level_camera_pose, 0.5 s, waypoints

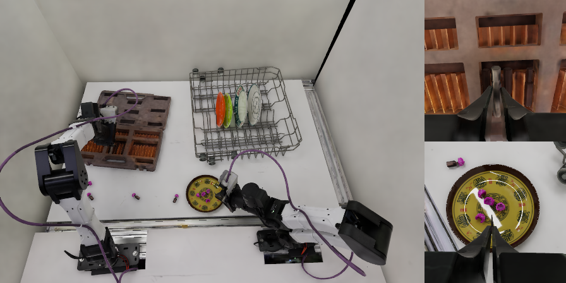R 39 920 337, -78 41 47, 52 0 86, 2. L -402 941 570, 6 89 46, 99 -1 -10, 11. Camera 984, 2 85 53, 100 -2 0
R510730334422541547552500586002 L400735392506589546599499490011

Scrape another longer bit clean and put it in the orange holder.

R510730334422541547552500586000 L400736392506588547599499490024
